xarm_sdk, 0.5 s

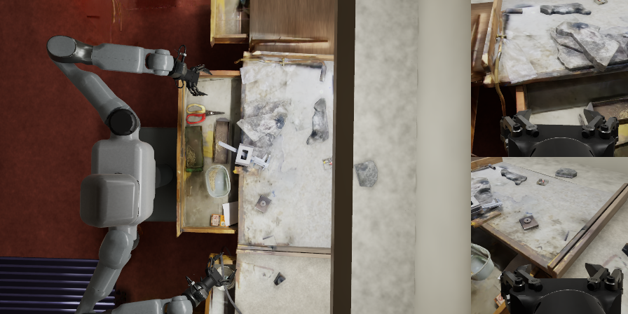R 398 -337 126, 60 47 -64, 63 -78 2, 89. L 295 411 91, 65 -14 -75, -19 -98 2, 89. Camera 373 82 2004, 2 1 -100, 100 2 2
right.set_servo_cartesian([397.9, -336.7, 125.7, 178.5, -50.0, 40.3])
right.set_gripper_position(850)
left.set_servo_cartesian([294.7, 411.1, 91.0, 178.8, -41.4, -10.2])
left.set_gripper_position(850)

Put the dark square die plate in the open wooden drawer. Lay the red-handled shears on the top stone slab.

right.set_servo_cartesian([487.6, -201.8, 88.9, 180.0, -40.0, 57.3])
left.set_servo_cartesian([277.2, 345.6, -3.4, 177.5, -28.0, -5.0])
